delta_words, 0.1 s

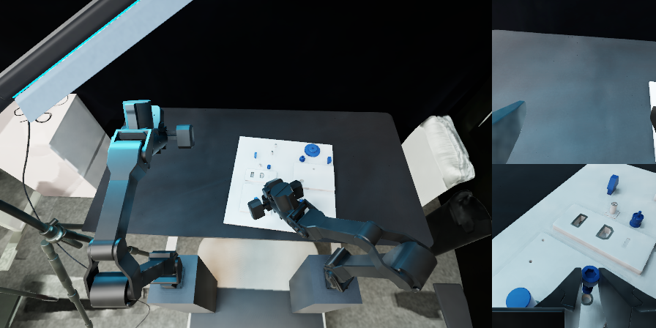R 55 803 402, -37 56 74, 90 1 44, 9. L -246 583 486, 0 63 78, 100 0 0, 86. Camera 867, -2 84 54, 100 2 0

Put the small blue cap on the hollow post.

R down 5 tipaway 0 close 9 L right 0 tipaway 0
